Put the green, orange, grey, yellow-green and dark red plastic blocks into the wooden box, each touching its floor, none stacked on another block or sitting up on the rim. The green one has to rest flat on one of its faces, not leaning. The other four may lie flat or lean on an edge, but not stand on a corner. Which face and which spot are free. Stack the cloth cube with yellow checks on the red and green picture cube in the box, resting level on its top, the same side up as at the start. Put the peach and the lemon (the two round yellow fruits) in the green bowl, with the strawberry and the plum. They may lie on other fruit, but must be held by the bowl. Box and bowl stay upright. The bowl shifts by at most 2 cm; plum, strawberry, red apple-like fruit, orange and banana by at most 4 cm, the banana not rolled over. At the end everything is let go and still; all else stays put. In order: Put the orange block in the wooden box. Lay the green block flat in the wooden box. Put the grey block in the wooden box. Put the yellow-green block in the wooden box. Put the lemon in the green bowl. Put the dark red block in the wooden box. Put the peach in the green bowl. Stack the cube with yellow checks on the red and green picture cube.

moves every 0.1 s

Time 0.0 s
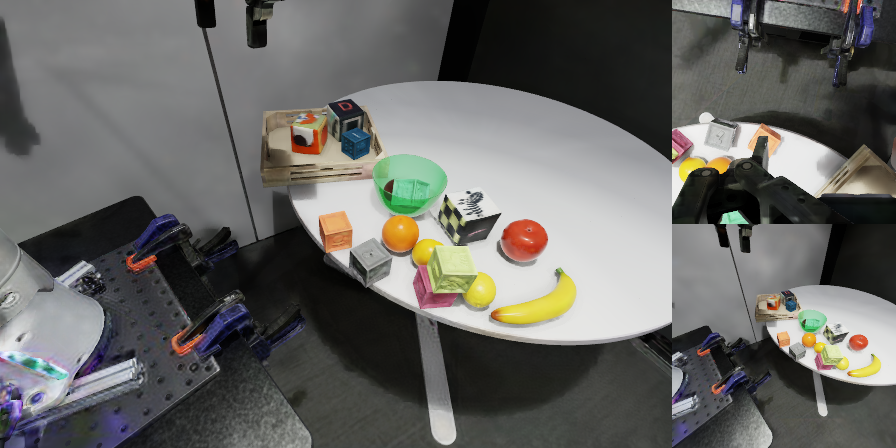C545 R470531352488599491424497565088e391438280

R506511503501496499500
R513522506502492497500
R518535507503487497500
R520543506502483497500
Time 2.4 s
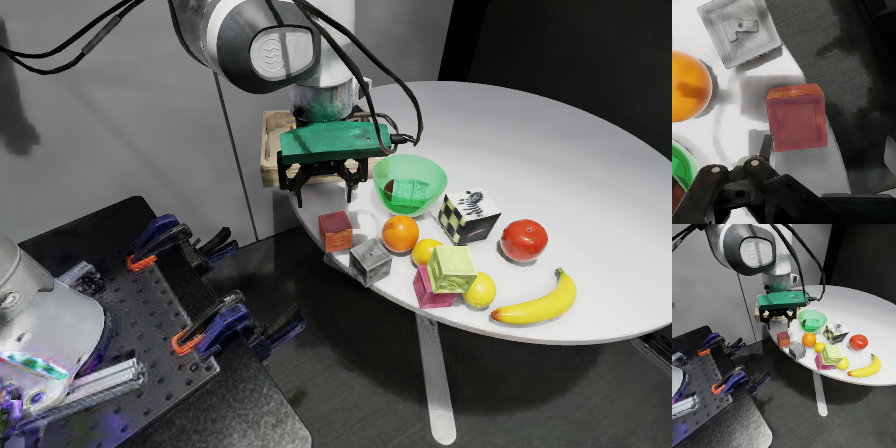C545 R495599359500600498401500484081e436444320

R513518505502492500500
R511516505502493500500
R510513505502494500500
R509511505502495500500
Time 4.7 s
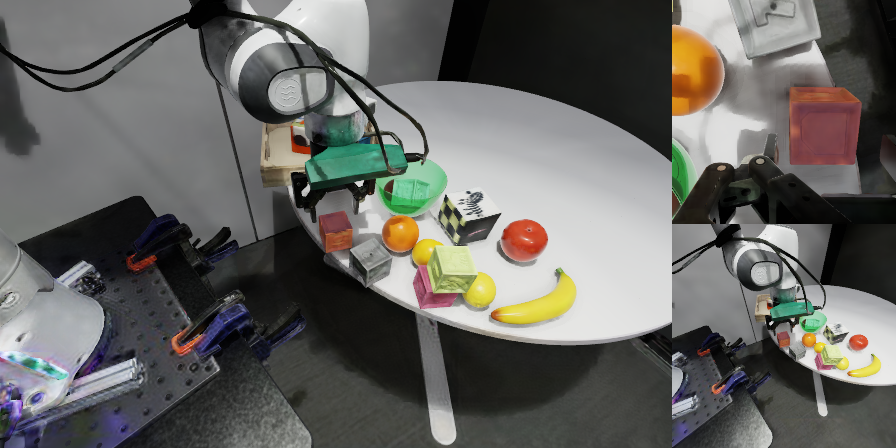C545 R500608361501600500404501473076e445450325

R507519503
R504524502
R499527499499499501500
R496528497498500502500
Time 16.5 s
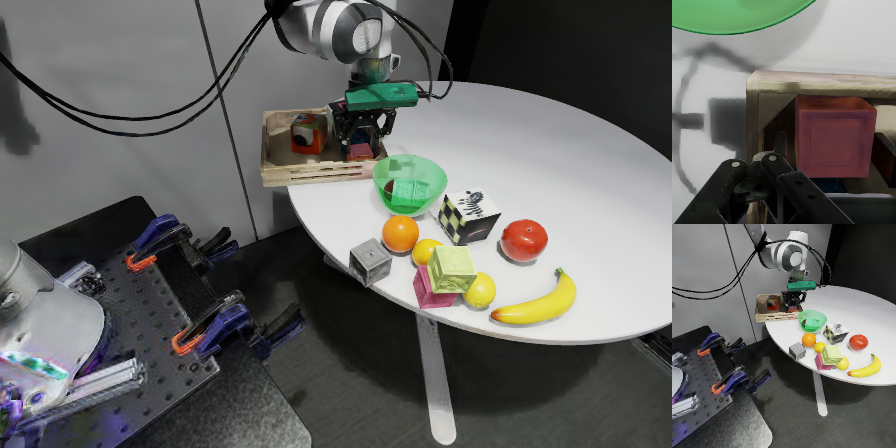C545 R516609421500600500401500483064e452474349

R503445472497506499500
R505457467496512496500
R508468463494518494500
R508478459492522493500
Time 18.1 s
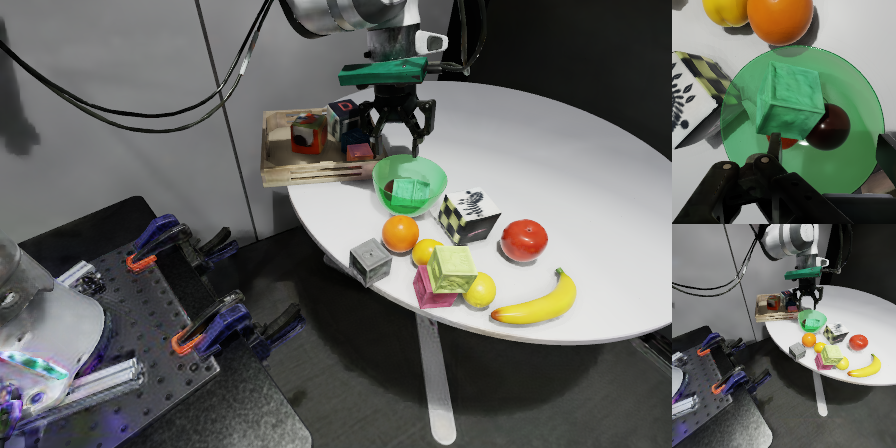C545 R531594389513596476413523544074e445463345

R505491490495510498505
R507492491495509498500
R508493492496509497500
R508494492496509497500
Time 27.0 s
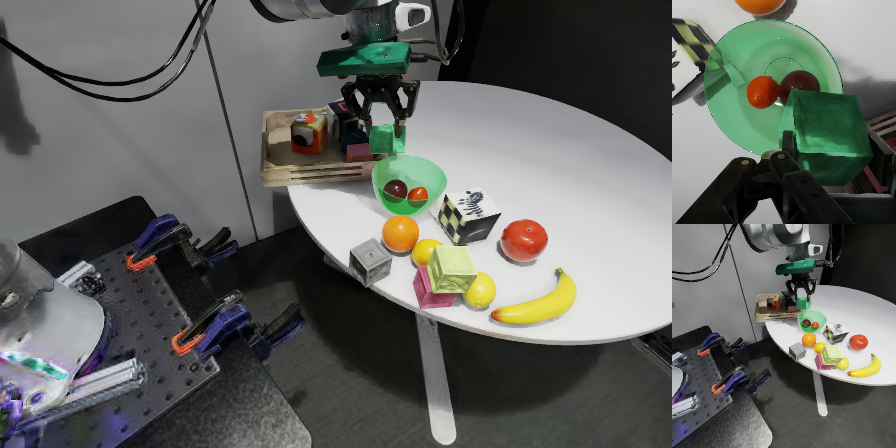C545 R522585396520598499409518537055e438452335

R458490525519481499490
R460489524519481499490
R462489523518481499490
R463490522518481500490
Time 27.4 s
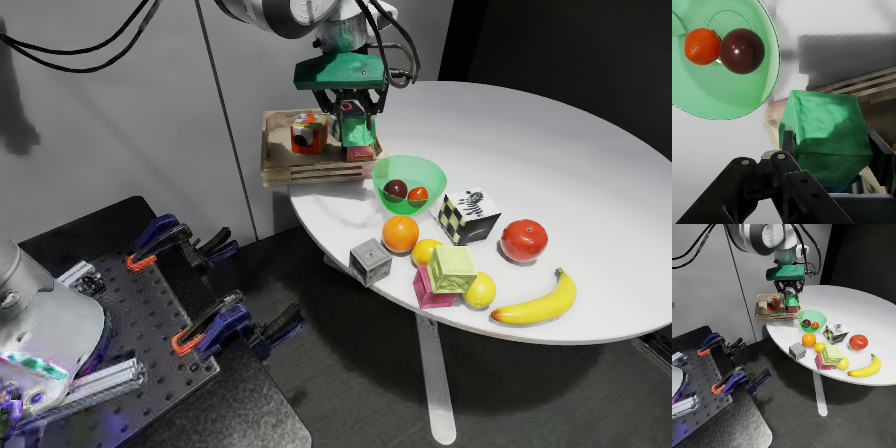C545 R508585404515596521403511521055e438448329

R462493520516482502490
R461496517514482504490
R467497513511485504490
R469498517512484503490
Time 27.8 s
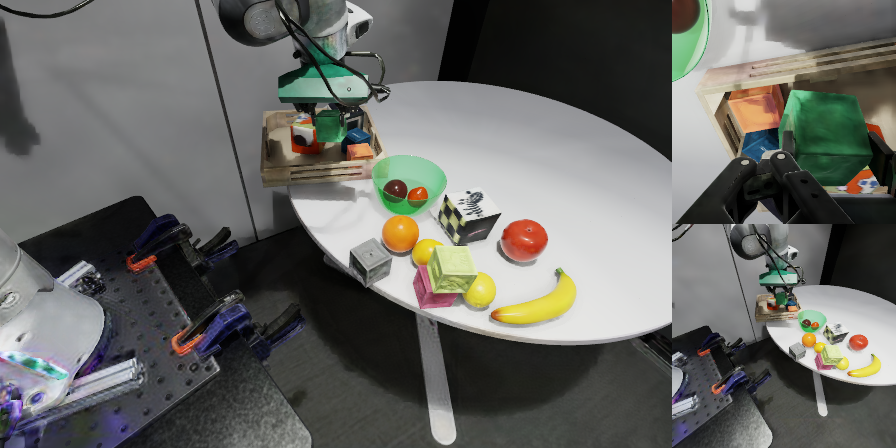C545 R495585409503593536400502505055e440447324

R470499523515484503490
R481499520512488502490
R484508522512489502490
R483516524513488502490
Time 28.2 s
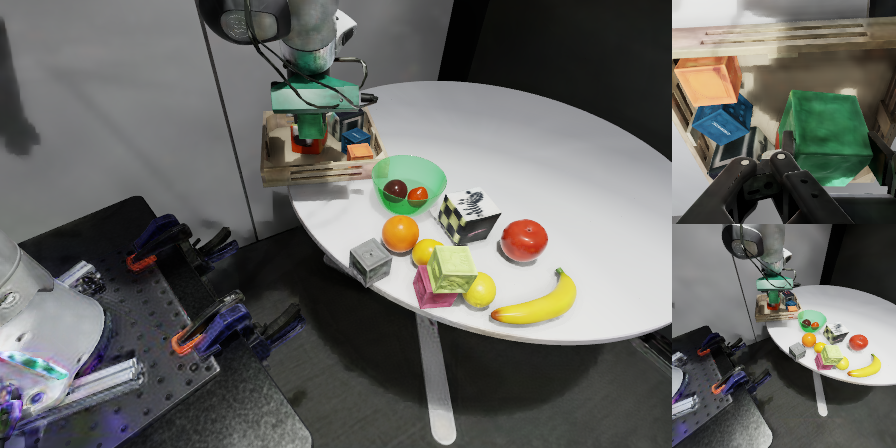C545 R485586413493588547401498490055e446449320

R489527524510493500490
R499534521507498498490
R507534519504501497490
R508529518504502498490
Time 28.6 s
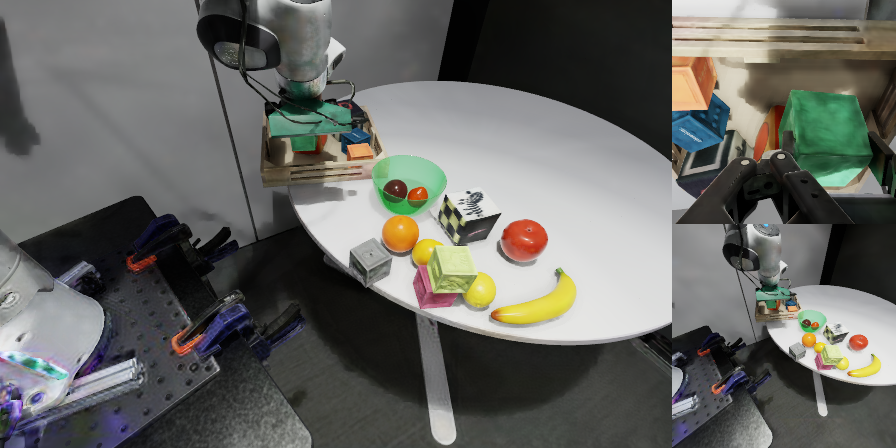C545 R481596415491586550401499485055e457456319

R509523517503502499490
R509518516503501499490
R510513515503501499490
R510510514503501499490
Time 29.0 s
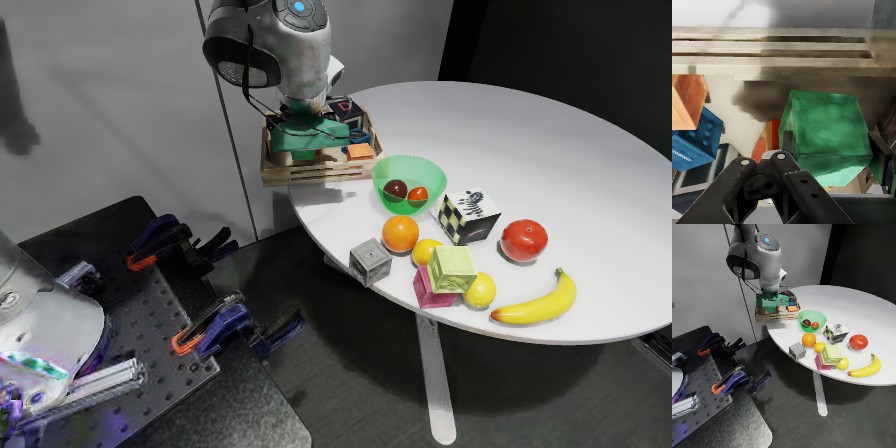C545 R480602416490586551401498485055e463462320

R510509513503501498490
R509508512502501498490
R509508511
R509508511
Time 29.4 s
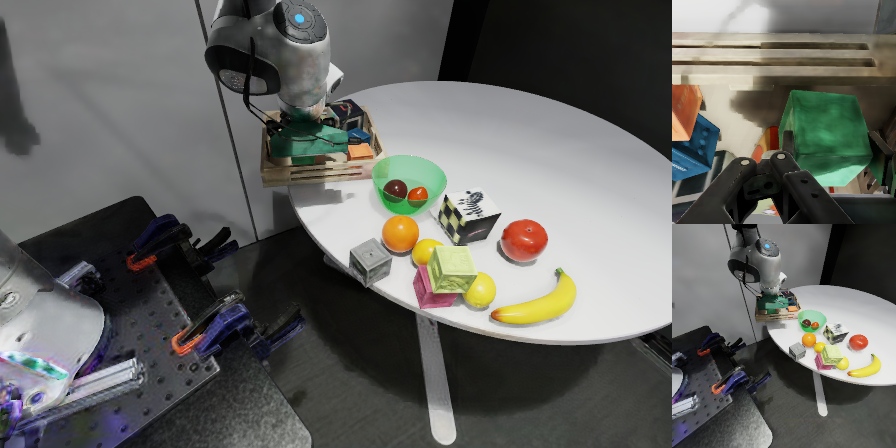C545 R480605417490585551401498485055e466465321

R510505511
R511503511
R511500511
R511499511
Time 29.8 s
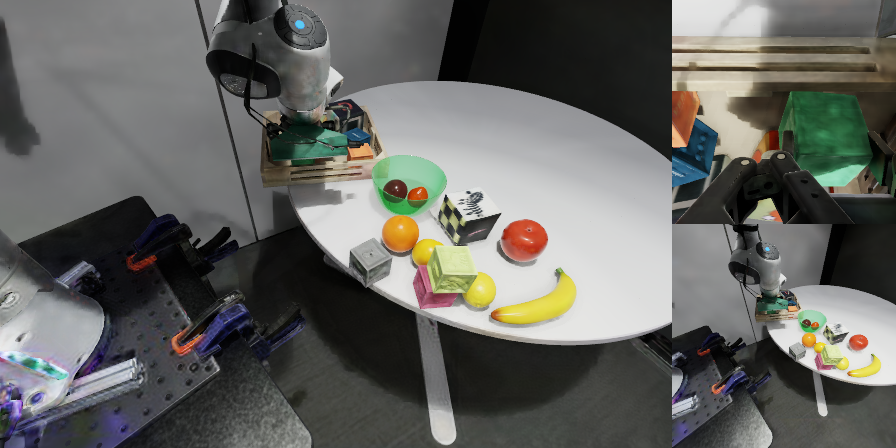C545 R479607417490585551401497485055e467467321

R511498510
R511498510
R508499509
R505500507
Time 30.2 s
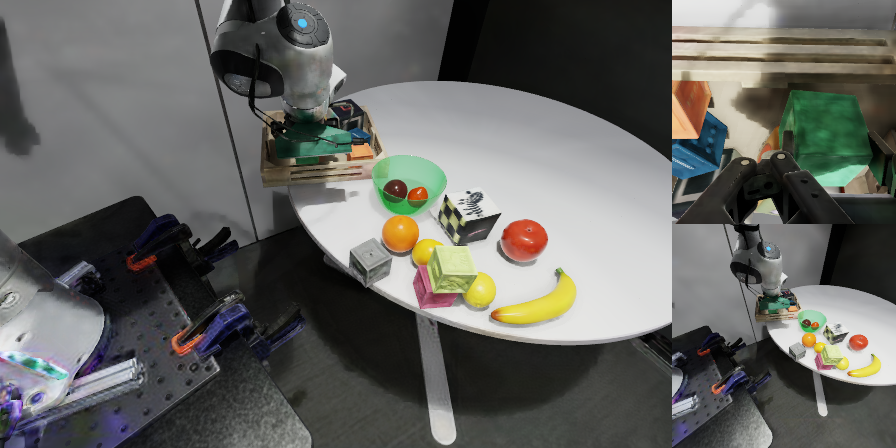C545 R482606419492585552401500485055e468468321

R502501504
hold
hold
hold
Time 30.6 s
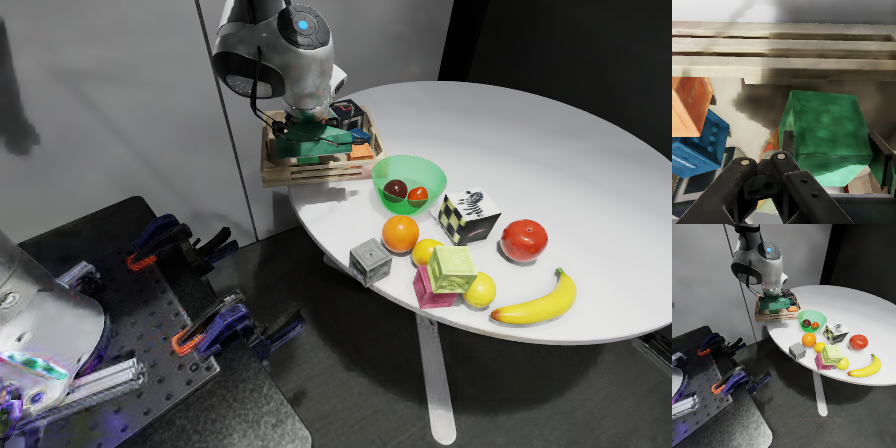C545 R482606420492585553401500485055e468469321

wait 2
R497503499501498500490
R495506500503497500490
R495510499503497500490
R496512498502497500490
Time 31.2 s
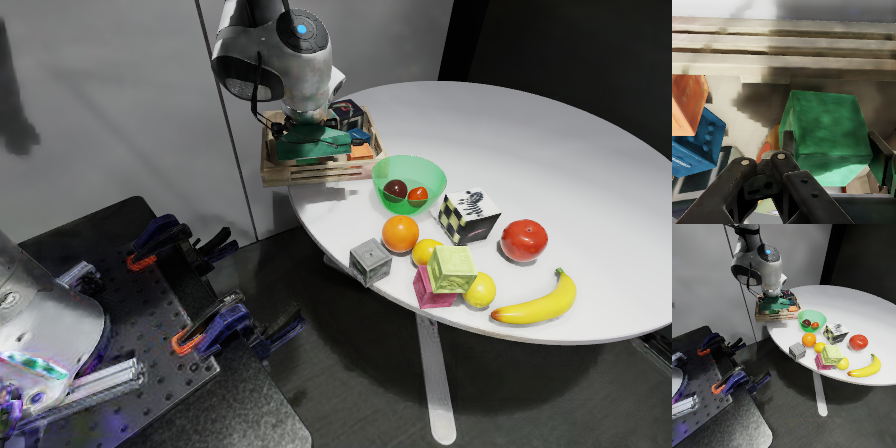C545 R481608420492584553401500484055e470471321

R497512497502497500490
R499510498
R502509498501499499490
R504508499
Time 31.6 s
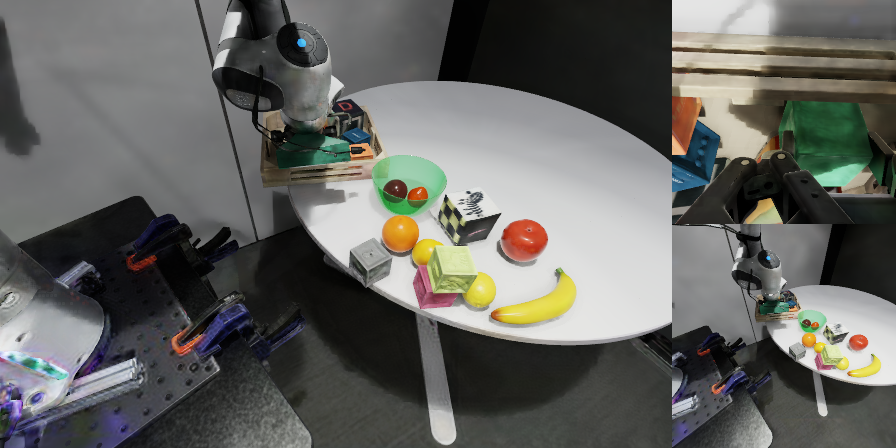C545 R481611420491584553401500484055e473474320

R504506499
R503504499
R503503499
R502502498
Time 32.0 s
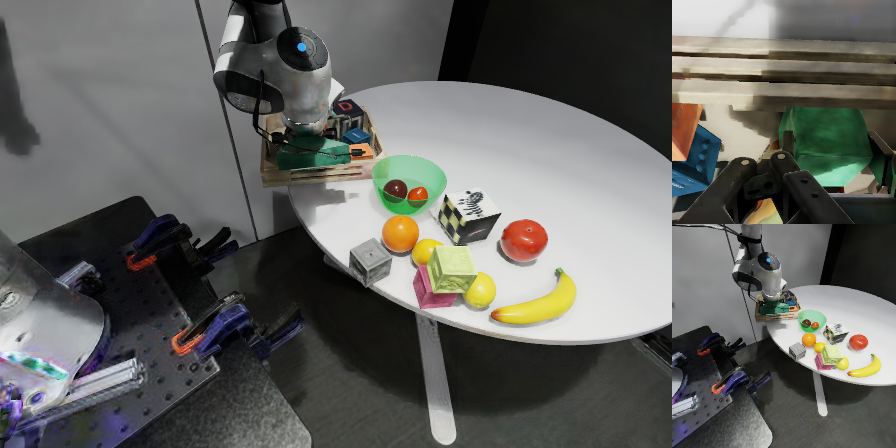C545 R481612420492584554401501484055e474476320

R502501498
R502501498501499499514
R501500499501499500509
R499499500501499500509
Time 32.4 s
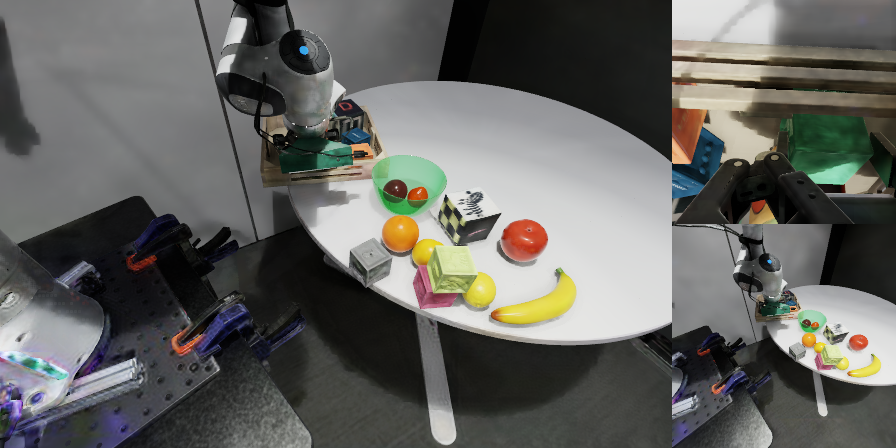C545 R482613419492584554402502483062e474476319

R498499501
R498499501
R498500501
hold
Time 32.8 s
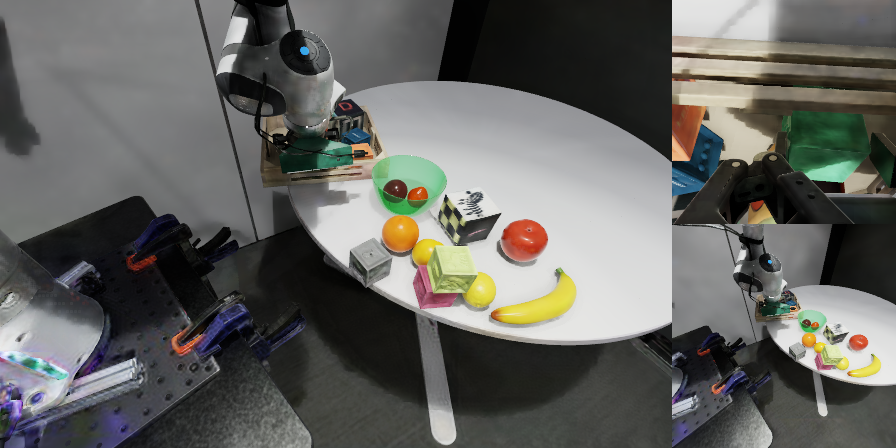C545 R482612419492583555402502482063e475476319

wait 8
R500487497
R500475495
R507469483498504500500
R514466470495507499500
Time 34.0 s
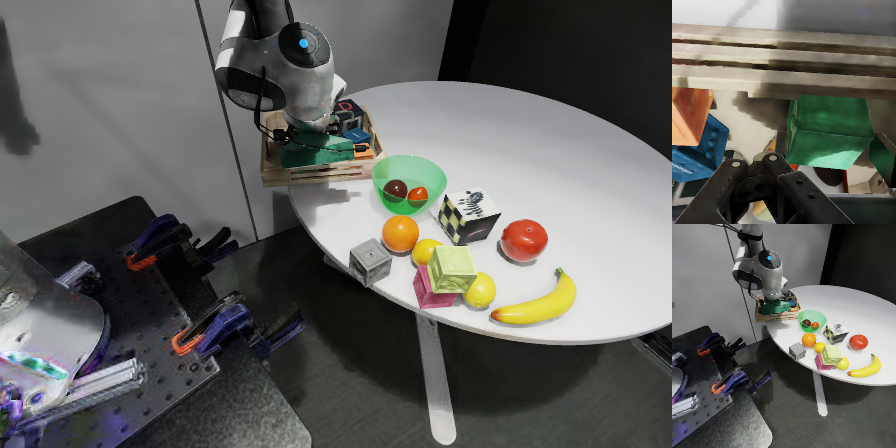C545 R484609419493583555401503483063e473474318

R516469463494509499500
R516475456492514500500
R514481451490518501500
R509487459491516501500
